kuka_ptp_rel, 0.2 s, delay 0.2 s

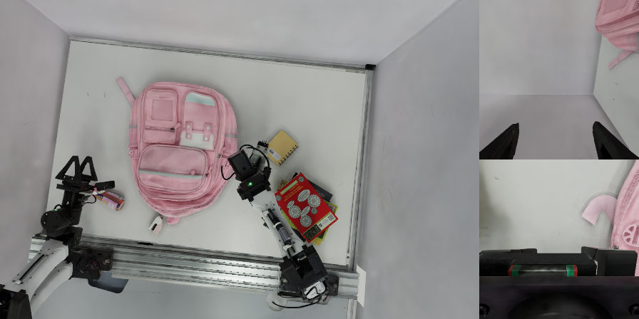R joints 36 121 93 -52 11 48, 375 -165 60, 25 -6 -97, 22 98 -1, 56. L joints -7 69 10 62 -2 90, 344 361 207, 99 -10 3, 3 0 -100, 78. Camera 357 -126 1174, 4 1 -100, 10 -99 -1

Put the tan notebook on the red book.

R: PTP_REL {A1 -3.19, A2 0.29, A3 2.27, A4 -1.31, A5 -1.80, A6 1.06}
R: GRIP(79.2)
L: GRIP(79.6)
